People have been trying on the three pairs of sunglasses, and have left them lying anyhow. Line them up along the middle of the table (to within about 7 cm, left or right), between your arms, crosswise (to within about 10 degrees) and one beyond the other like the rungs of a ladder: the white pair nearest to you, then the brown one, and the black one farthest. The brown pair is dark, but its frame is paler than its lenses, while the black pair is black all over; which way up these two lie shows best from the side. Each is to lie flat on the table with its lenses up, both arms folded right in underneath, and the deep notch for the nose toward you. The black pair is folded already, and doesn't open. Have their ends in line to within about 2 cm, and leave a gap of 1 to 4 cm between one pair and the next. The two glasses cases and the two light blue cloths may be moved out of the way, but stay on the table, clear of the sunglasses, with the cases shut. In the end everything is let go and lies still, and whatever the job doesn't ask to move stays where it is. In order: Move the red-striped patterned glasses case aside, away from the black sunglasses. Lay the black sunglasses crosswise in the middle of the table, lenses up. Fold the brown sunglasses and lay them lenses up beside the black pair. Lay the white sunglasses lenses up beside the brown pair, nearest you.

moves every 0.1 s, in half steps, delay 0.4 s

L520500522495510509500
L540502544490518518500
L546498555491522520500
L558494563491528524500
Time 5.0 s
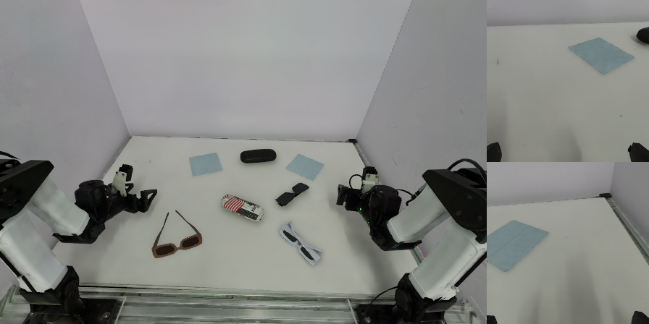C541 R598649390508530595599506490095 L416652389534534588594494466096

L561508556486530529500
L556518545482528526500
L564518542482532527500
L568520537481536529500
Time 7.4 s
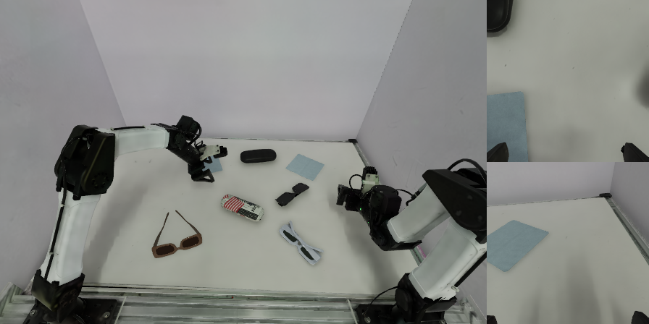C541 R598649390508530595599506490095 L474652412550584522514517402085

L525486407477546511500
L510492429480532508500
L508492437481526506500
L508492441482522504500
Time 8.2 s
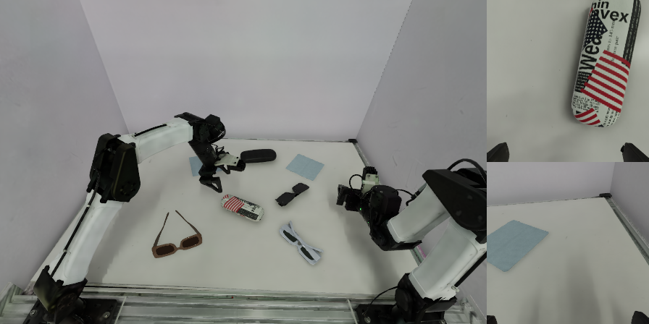C541 R598649390508530595599506490095 L486649395540591493471506405084

L511490457485516499500
L512492455485516499500
L510492459487514500500
L510492465488512498500
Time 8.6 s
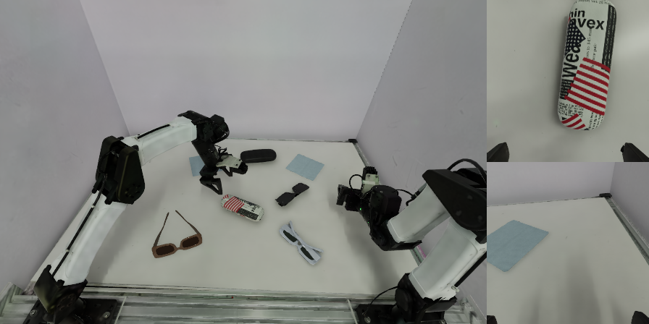C541 R598649390508530595599506490095 L488648392538592489464503407084

L507494469488508498500
L505494474488506498500
L506496477491506497500
L506494477491506497500
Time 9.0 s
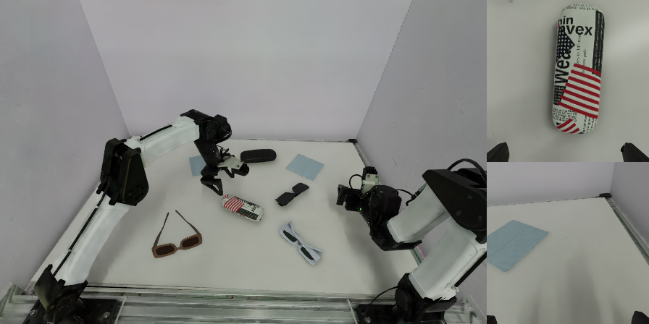C541 R598649390508530595599506490095 L489647390536592486460502408084

L505496479491504497500
L504498482492502497500
L503498491
hold
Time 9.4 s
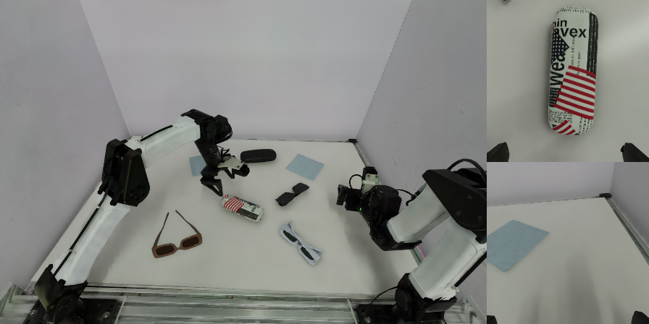C541 R598649390508530595599506490095 L489647388536592484459501409084

hold
hold
hold
L517524493502502501500
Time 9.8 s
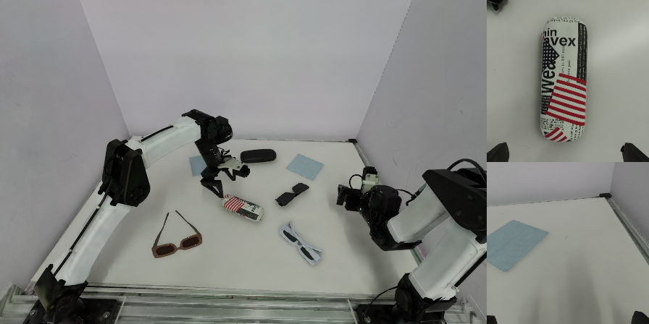C541 R598649390508530595599506490095 L489646386537591481457498410084

L535546485
L552564478501504503500
L552554486
L543554498
L530554506504494499500
L522554510504492499500
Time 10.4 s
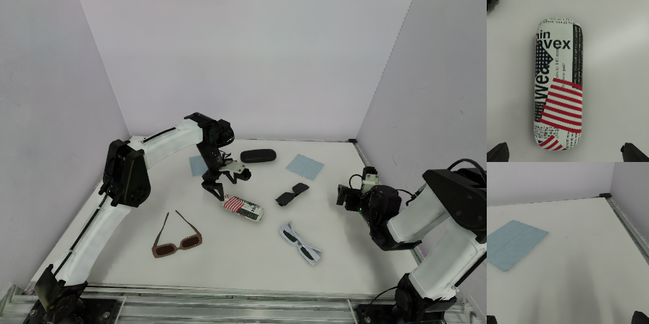C541 R598649390508530595599506490095 L491650383536591478455496411084

L519548511504492499500
L514540514504492499500
L516536510504492499500
L514534507504494499500
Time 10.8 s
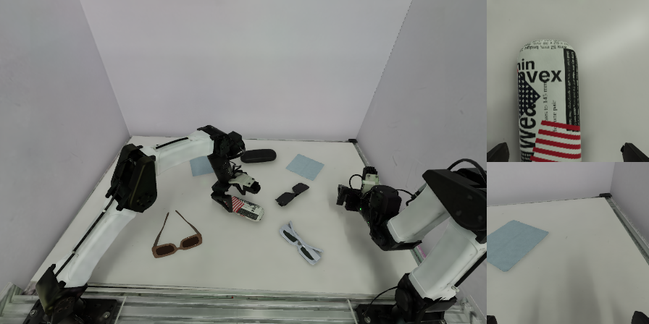C541 R598649390508530595599506490095 L498657379535591476452496412084

L513532507504494501500
L513530507504494501500
L512530508504494501500
L510532508504494501500
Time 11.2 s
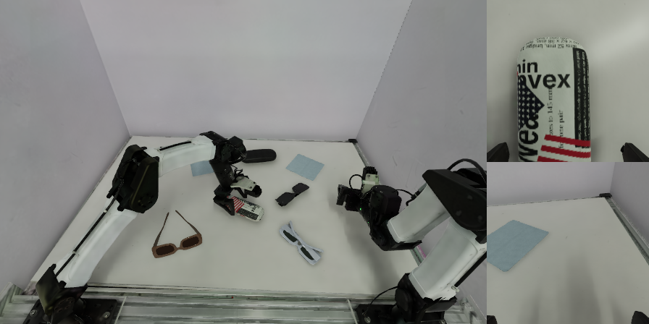C541 R598649390508530595599506490095 L500662379536591477453497412084

L506528506504494501500
L504524508501494503500
L501518509501494503500
L502512511504494501500
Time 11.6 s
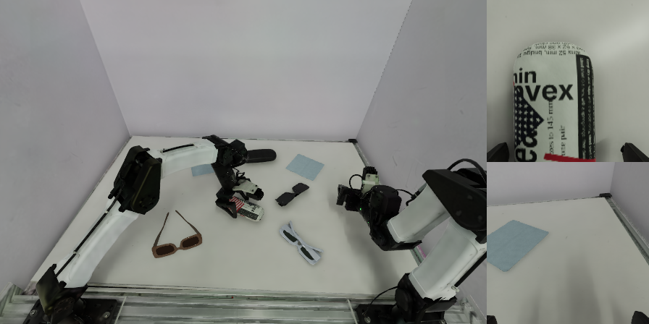C541 R598649390508530595599506490095 L501665379537590478453497412084

L502506511504494501500
L504504512504494499500
L503504510504494501500
L501504509504496501500
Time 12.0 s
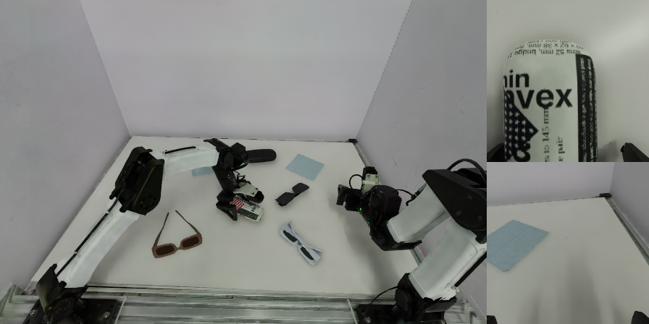C541 R598649390508530595599506490095 L501667378536590477453496412084

L498504506
L497504503
L496504501
L496504499
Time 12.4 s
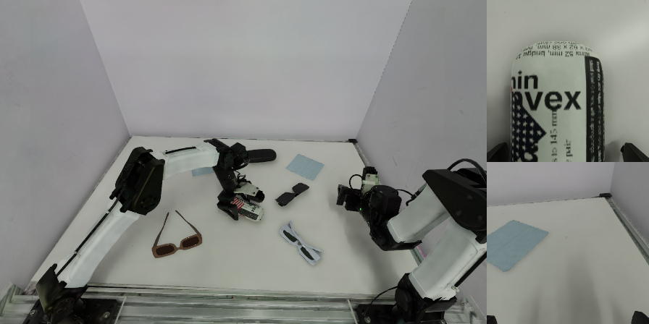C541 R598649390508530595599506490095 L502667379537590479455498411084

hold
hold
L502496501
L500496500
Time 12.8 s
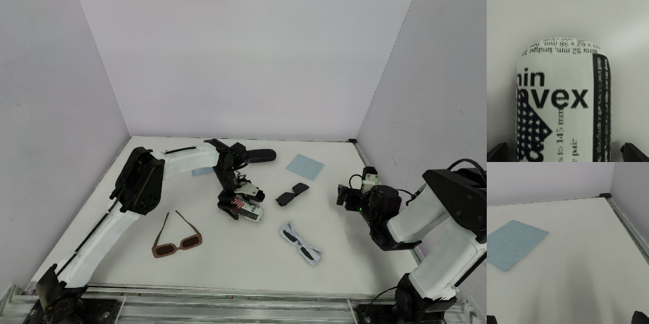C541 R598649390508530595599506490095 L502668380536591480455498411084

L500496500
L500496500
L500496500
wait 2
L500496500500500500471
L500496500500500500471
L500496500500500500482
hold
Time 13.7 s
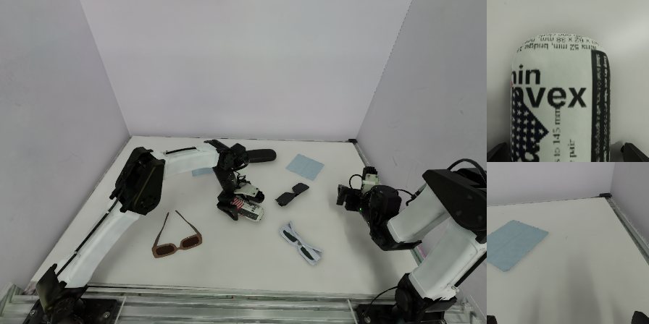C541 R598649390508530595599506490095 L501668380536591480455497411084

hold
hold
R475498498492508504500 L485472505
R450496497485516507500 L471446511
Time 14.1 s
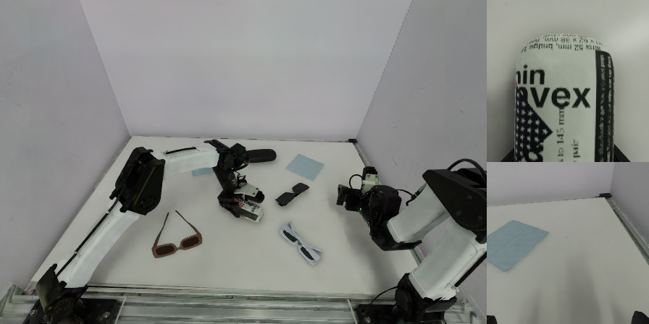C541 R598649390508530595599506490095 L501668380536591480455498411058

R439492498482520509500 L463430514
R444482501483528511492 L443430524
R465494496478536509492 L426434540505500493500
R468506489472538507494 L413440548507500492500
R481508487477532505500 L428454534506502494500
R482504485479532505500 L432464529505504493500
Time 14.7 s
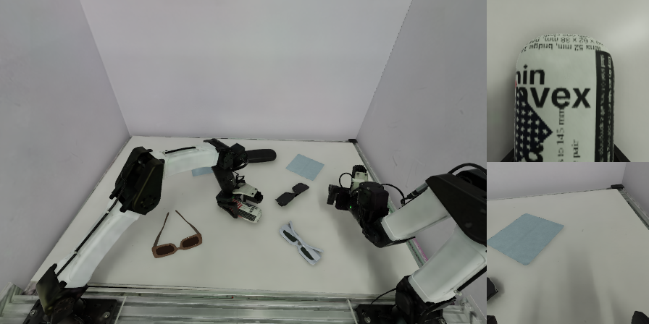C541 R588648390506536593599508490094 L499668379533591477455494411058

R482502485479534505500 L432472525505506493500
R464494487479536505500 L420474527502506494500
R470494489483528505500 L436468524505504493500
R476508483478530501492 L432464531505504491500
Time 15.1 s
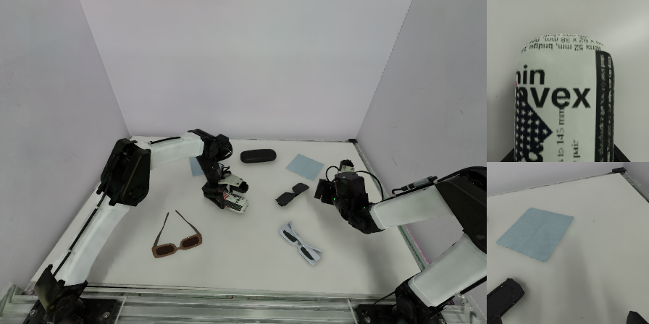C541 R580648390514546588597511479088 L487663386535592479458495409058

R483518477475532499492 L427464527505504491500
R468512478473534499494 L420466529505506491500
R473504482481526500500 L436466520503504492500
R478506477479528499495 L431468522503504492500
